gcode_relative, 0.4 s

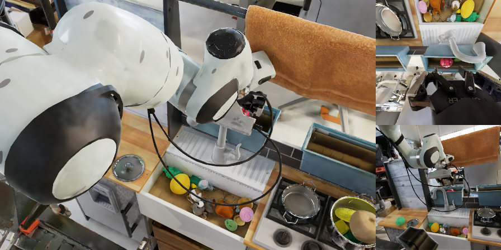R 773 -151 220, 42 0 -91, -4 100 -2, 68. Camera 150 -336 921, 56 31 -77, 48 -88 0

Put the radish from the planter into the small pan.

G91 G1 X3.9 Y6.7 Z-0.7
